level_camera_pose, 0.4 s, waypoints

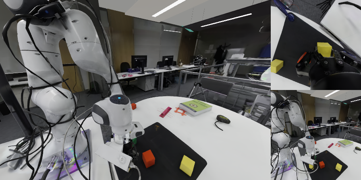R -59 482 263, 0 100 -5, -90 2 43, 50. Camera 540, -1 37 93, 100 3 0
R485621316500600495410502543050

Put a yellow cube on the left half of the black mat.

R484618321500600500411500546010
